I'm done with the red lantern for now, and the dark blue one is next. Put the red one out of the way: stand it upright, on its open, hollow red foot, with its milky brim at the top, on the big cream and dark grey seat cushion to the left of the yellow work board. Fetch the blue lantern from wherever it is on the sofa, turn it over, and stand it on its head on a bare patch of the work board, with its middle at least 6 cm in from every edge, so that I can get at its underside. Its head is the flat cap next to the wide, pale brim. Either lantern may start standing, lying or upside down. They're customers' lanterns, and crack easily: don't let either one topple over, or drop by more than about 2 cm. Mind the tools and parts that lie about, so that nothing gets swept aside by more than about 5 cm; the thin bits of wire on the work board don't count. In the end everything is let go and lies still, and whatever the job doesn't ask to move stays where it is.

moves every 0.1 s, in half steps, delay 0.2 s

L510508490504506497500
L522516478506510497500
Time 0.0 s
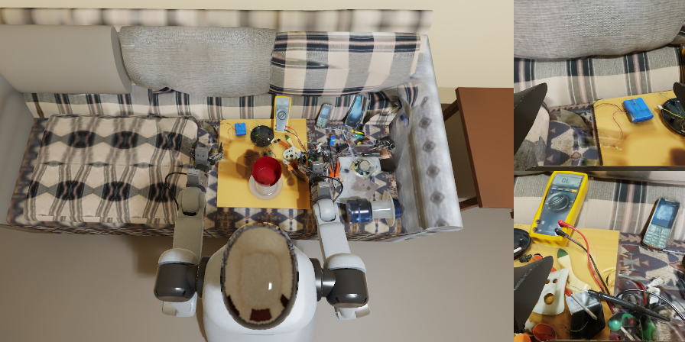C572 R557830380489527595599496513099e578785221 L449796380513527595599501486099e435790219

L530534462507516495500e446474461
L540538454509522491500e431468459
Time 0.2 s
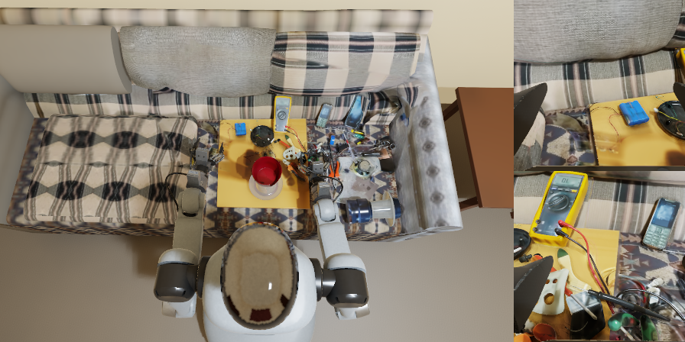C572 R557830380489527595599496513099e578785221 L451797378517524596598500482099e433788217

L524536465504516497500
L527536465504514497500
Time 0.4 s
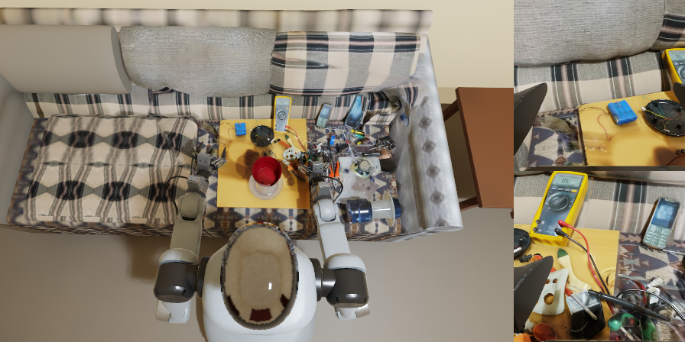C572 R557830380489527595599496513099e578785221 L456800373526519595596498473099e427785212

L536530456510518494500
L537546450507520492500e468478475
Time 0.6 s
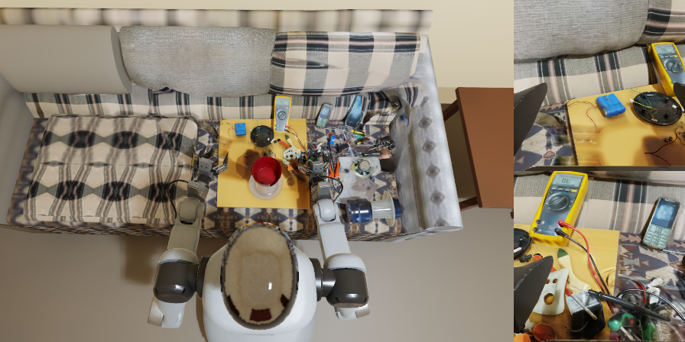C572 R557830380489527595599496513099e578785221 L458801371530516594595498470099e425784210

L533546450506520494500e466480483
L534544448507522495500
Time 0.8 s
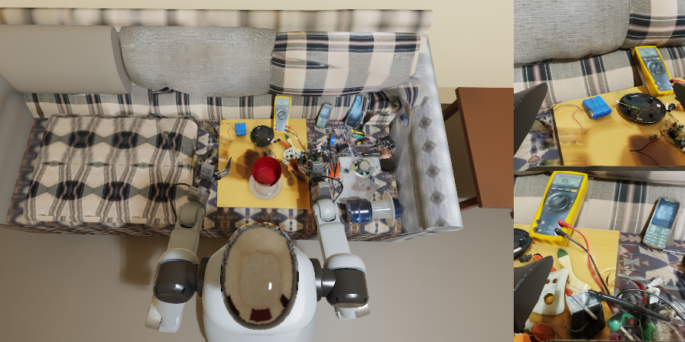C572 R557830380489527595599496513099e578785221 L463806364539511591592496461099e421782208

L535546446507520495500
L532548447507520495500
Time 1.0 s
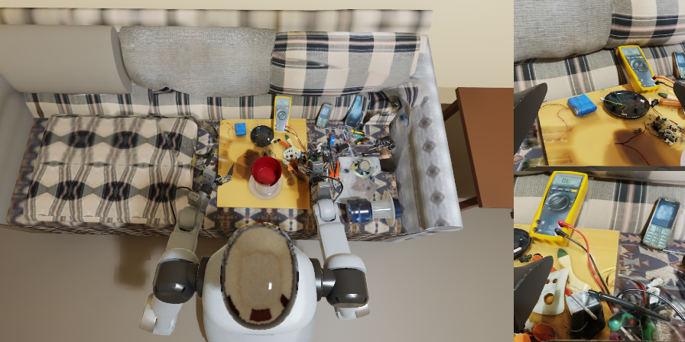C572 R557830380489527595599496513099e578785221 L466808360545508589589496455099e420781207

L533548445506520494500
L529548445506520494500
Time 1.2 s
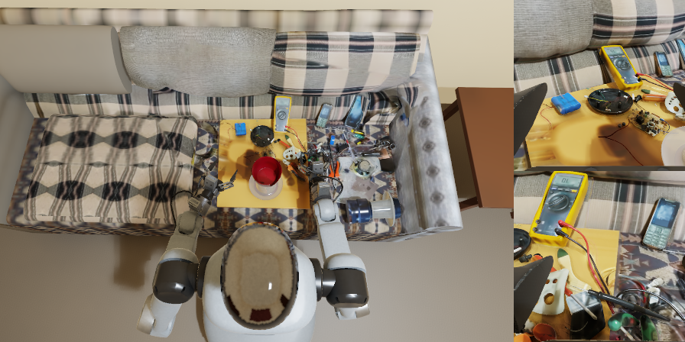C572 R557830380489527595599496513099e578785221 L471813354553502584584496447099e418780206

L530546443507520495500
L529548445506520497500
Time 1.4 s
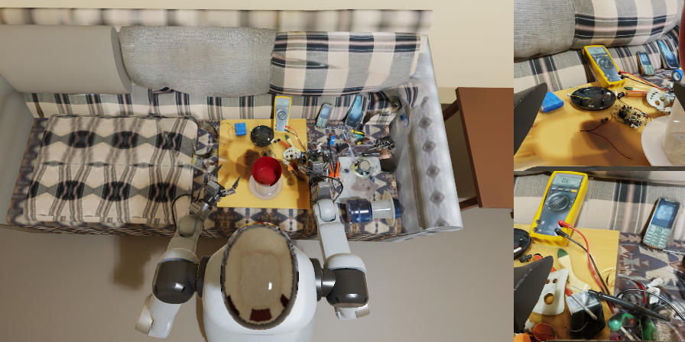C572 R557830380489527595599496513099e578785221 L474816348560499580580496440099e418779206

L527544451506520497500
L513528473504512497500
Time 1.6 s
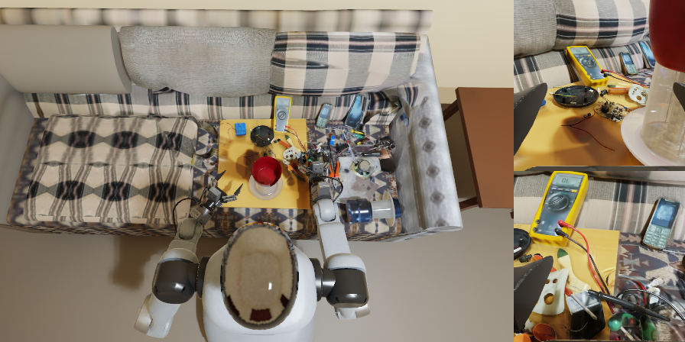C572 R557830380489527595599496513099e578785221 L477819343564496577577496436099e417779207

L511526476503510499500e517510507
L517522473506514497500e523514508
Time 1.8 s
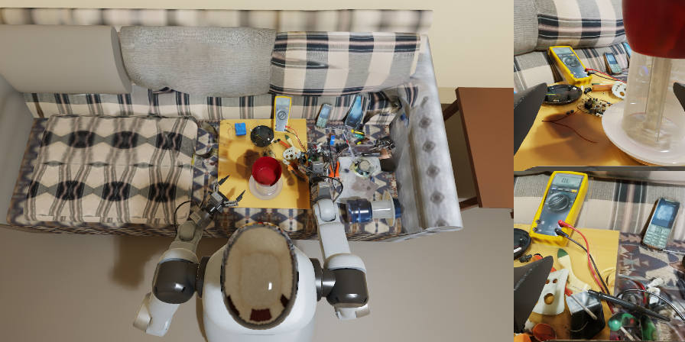C572 R557830380489527595599496513099e578785221 L479823340568494573573497432099e417780208

L515526474504512497500
L508522482503508499500
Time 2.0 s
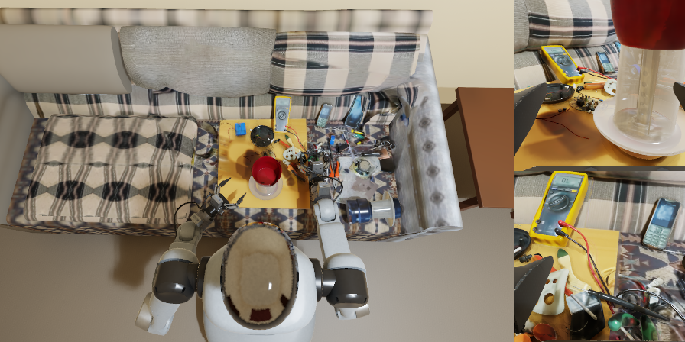C572 R557830380489527595599496513099e578785221 L482825336572491568568498427099e419781209

L510516483504508497500
L506510490501506498500e521510503
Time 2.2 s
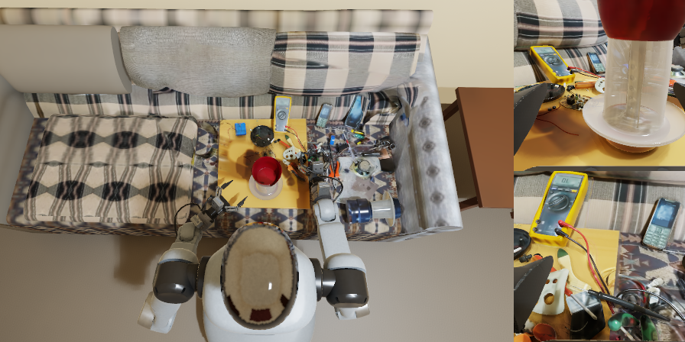C572 R557830380489527595599496513099e578785221 L482826334574490567567498426099e419782210

L506510494500506500500e526512503
L509506496503504499500
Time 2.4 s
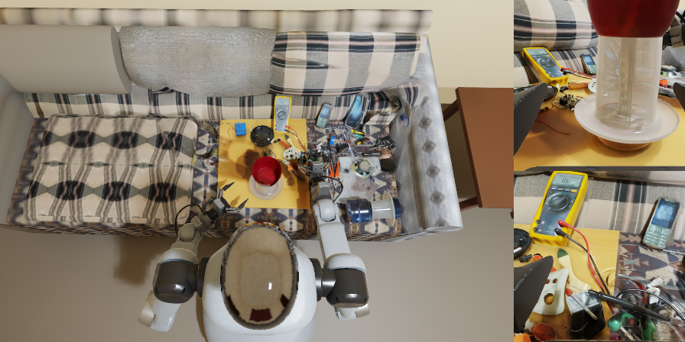C572 R557830380489527595599496513099e578785221 L483827333576489564565499424099e420783210

L509508496503506499500
L512508495503506499500
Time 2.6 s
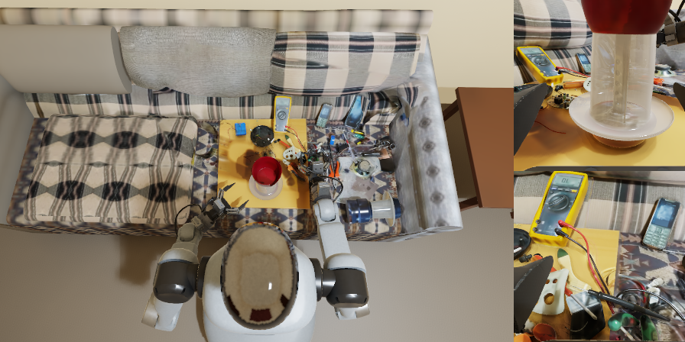C572 R557830380489527595599496513099e578785221 L485828332577489562563499422099e422784211

L512508495503506499500e515510513
L508506498e520510509
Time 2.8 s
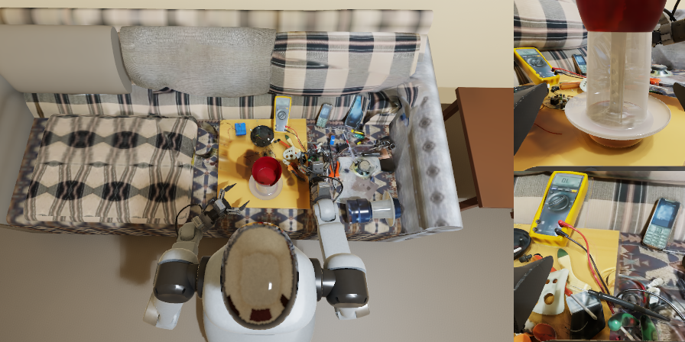C572 R557830380489527595599496513099e578785221 L486828332578488561561500421099e423784212

hold
hold
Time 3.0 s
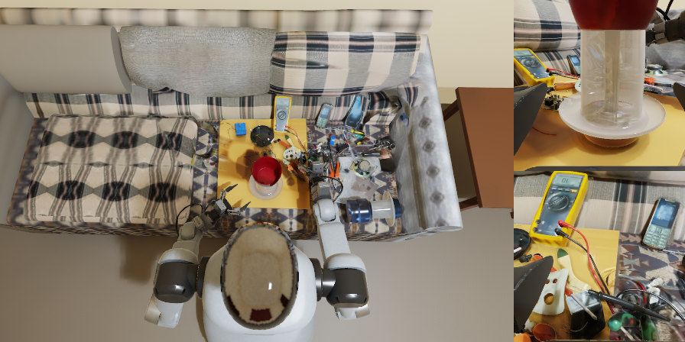C572 R557830380489527595599496513099e578785221 L487829331579487560560500420099e424785213

hold
hold
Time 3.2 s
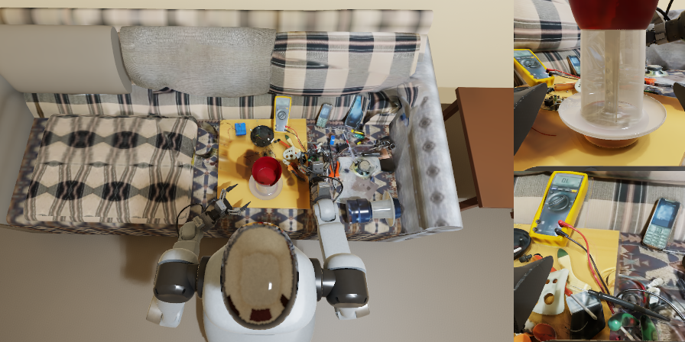C572 R557830380489527595599496513099e578785221 L487829331579487560560500420099e425785213

L519496511
L538490522
L557478530501502498500
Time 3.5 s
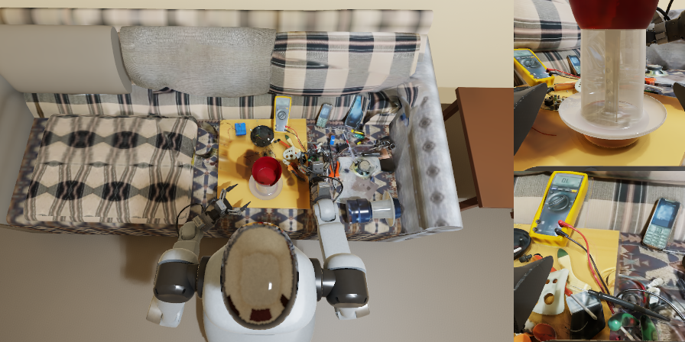C572 R557830380489527595599496513099e578785221 L488830332579488560560500420099e426785213

L560476532
L561476534
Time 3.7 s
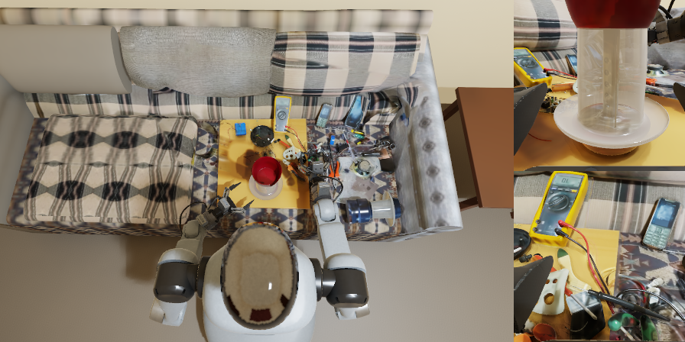C572 R557830380489527595599496513099e578785221 L493828335580488559560499420099e428787214

L556482536
L535486524
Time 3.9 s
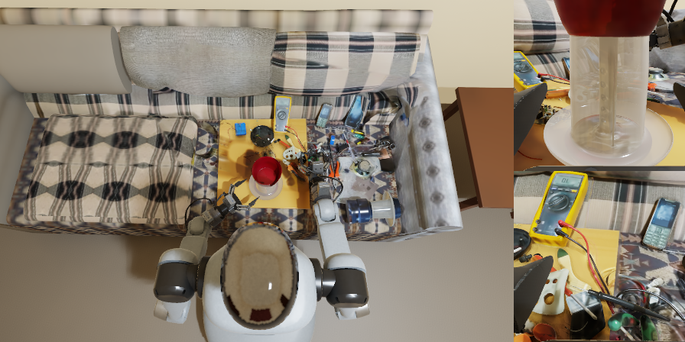C572 R557830380489527595599496513099e578785221 L499827338580488559560499420099e431788216

L528490520e490504522
L529496521e484504525
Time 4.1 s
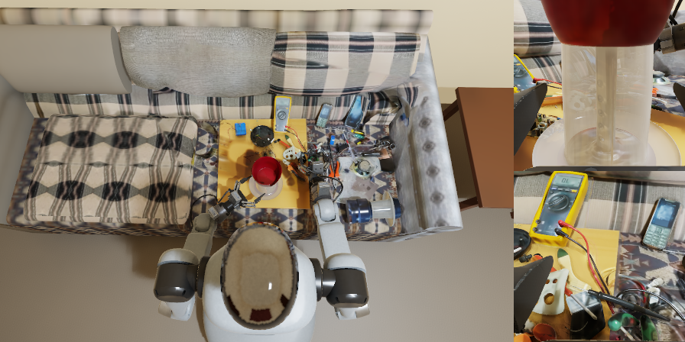C572 R557830380489527595599496513099e578785221 L504825342580487559560500420099e433789219

L530494519
L523498515
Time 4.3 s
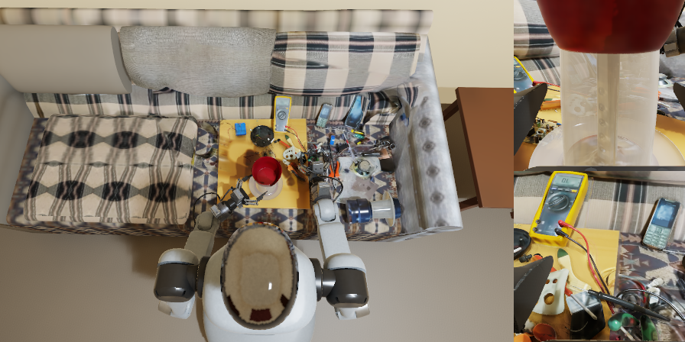C572 R557830380489527595599496513099e578785221 L507824344579487559560500420099e432789220

L513498510
L511498509e485500515
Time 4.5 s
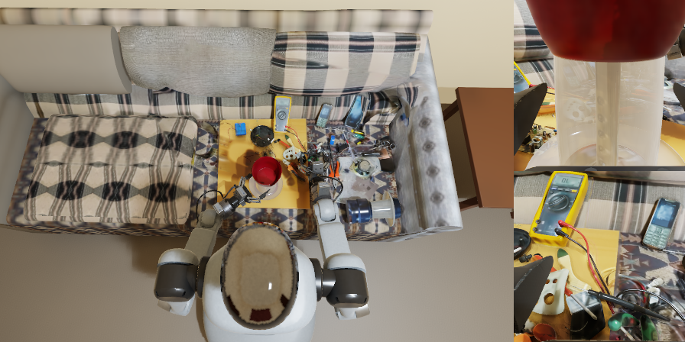C572 R557830380489527595599496513099e578785221 L509824345580487559559500420099e432790222

L511500509e479500518
L512498507
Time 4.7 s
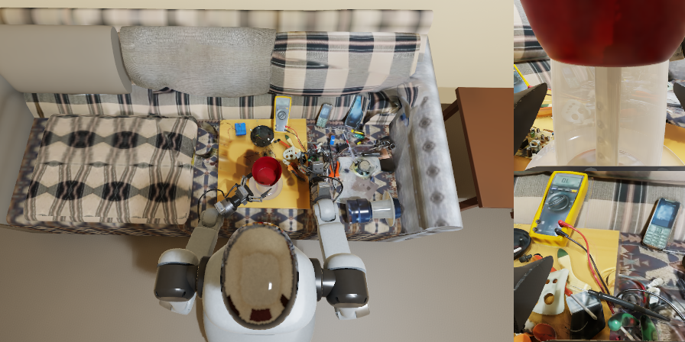C572 R557830380489527595599496513099e578785221 L510824346579487559560499420099e432790223

L512498507
L511498509
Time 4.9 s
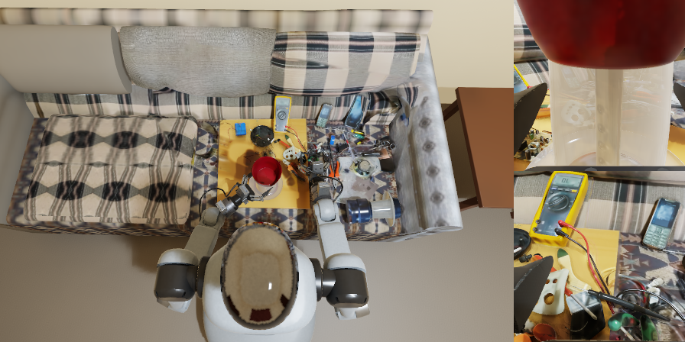C572 R557830380489527595599496513099e578785221 L511824347580487559559500420099e431790225

L513498510
L508498507e485500515
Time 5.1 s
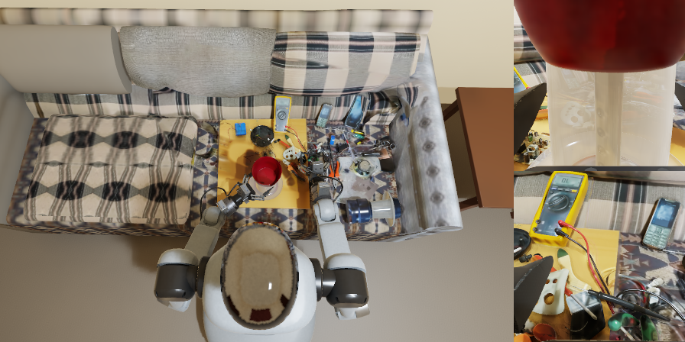C572 R557830380489527595599496513099e578785221 L512823348580487559559500420099e431790225

L503500502501500498460e480498512
L499500497502500501460
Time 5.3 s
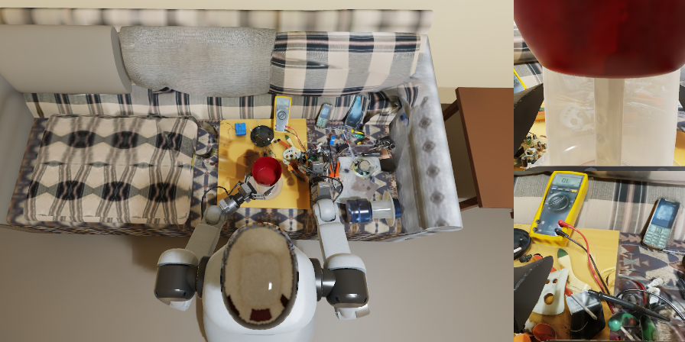C572 R557830380489527595599496513099e578785221 L513823349580487559560500420094e430790227

L501502498500500500460
L498502499500500500460
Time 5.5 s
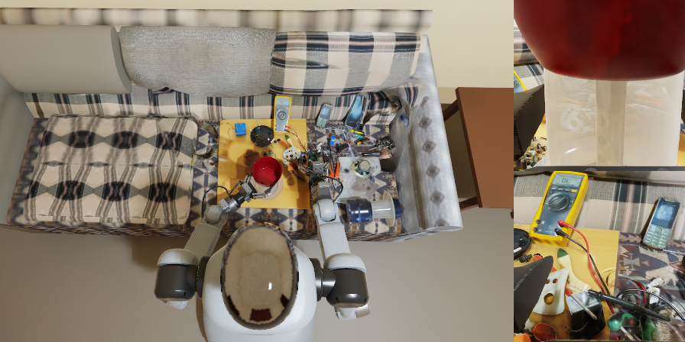C572 R557830380489527595599496513099e578785221 L513823349580486559560500420090e429790227

L498502499500500500460
hold
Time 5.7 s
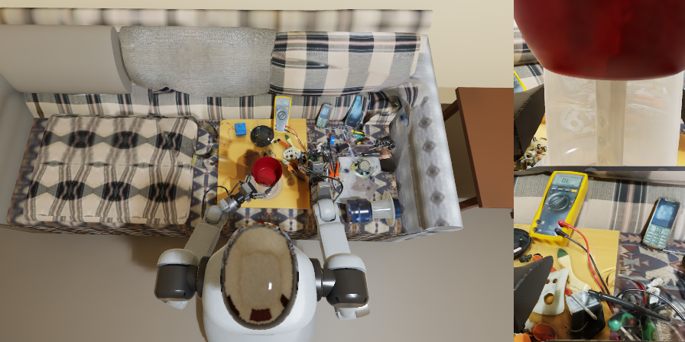C572 R557830380489527595599496513099e578785221 L513823349579486559560500420090e429790227

hold
hold
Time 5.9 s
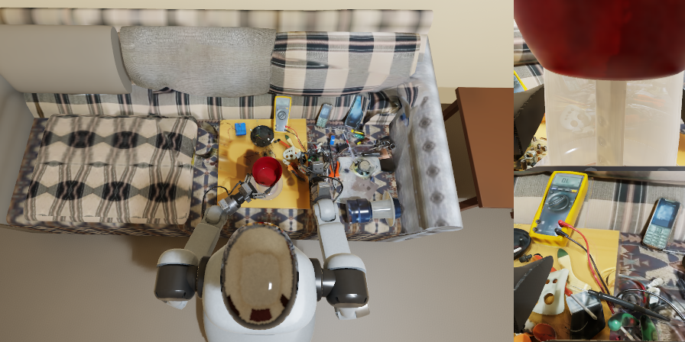C572 R557830380489527595599496513099e579785221 L513823348579486559560500420090e429790227

hold
R506496494498496492500 L500478500
R512494486496492486500 L500456500
R524486474494488478500 L491444504506500510490
R530484467492486473500 L484440512513500519490
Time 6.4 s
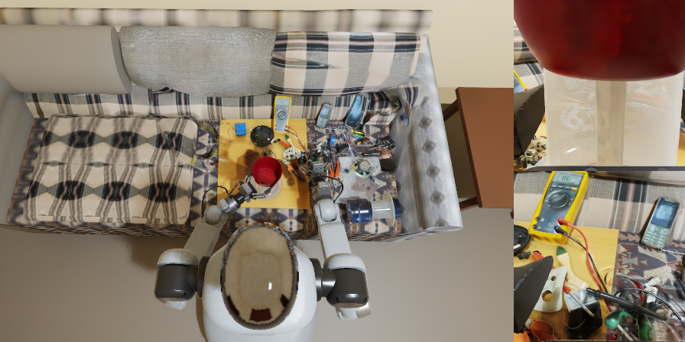C572 R559829379487529595598492516099e581784220 L513822348580489559559499420090e427790226

R540476458494486469500 L469446519516500525490e450484499
R544474451494484467500 L466452520518500529490e448482503
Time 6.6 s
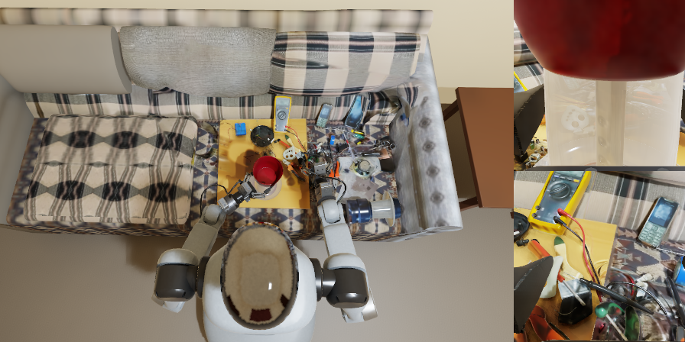C572 R562828375486534593596483521099e587781217 L511818349581494559559507419090e424788225

R529484466496490479500e558462478 L478464515513500519490
R530480467496490482500 L480462516512500516490
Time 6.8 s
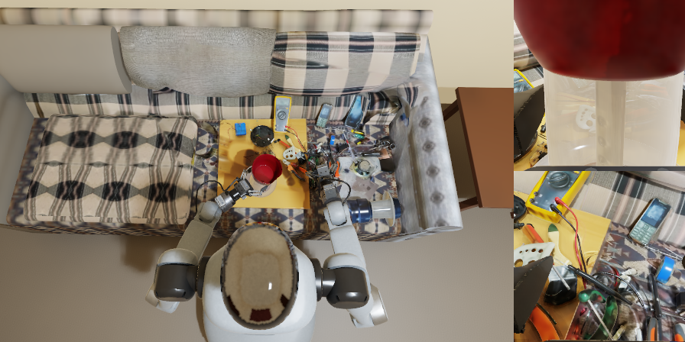C572 R566827370485538591592472527099e594777215 L507816350581501558557518420090e419787225

R534484452493486475500 L469470519514500524490
R536484461494490478500 L467466523514498519490
